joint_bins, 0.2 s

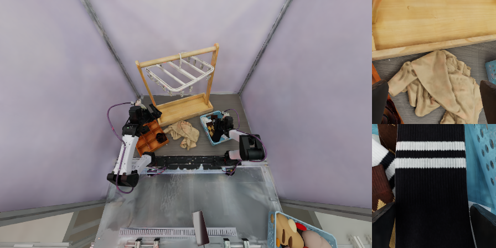R joints 2 76 23 14 -6 6, 318 -270 44, 77 13 -63, 4 -99 -15, 73. L joints -5 50 62 -41 5 -30, 273 245 298, 86 -18 -49, 9 -88 47, 88. Camera -188 4 950, 50 2 -86, -1 -100 -3

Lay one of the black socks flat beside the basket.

128 128 127 129 128 128 194 128 128 128 128 128 128 255
